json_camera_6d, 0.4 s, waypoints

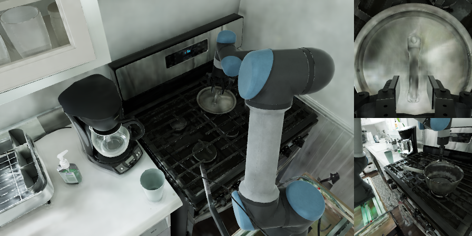R 195 -133 1293, -1 66 75, 93 29 -24, 32. Camera 991, 0 -66 -75
{"arm": {"position": [0.195, -0.133, 1.293], "rotation": [0.372, -0.699, 0.611, 0.928, 0.286, -0.238], "gripper": 0.032}}

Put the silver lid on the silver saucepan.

{"arm": {"position": [0.196, -0.124, 1.302], "rotation": [0.371, -0.698, 0.612, 0.929, 0.284, -0.238], "gripper": 0.032}}
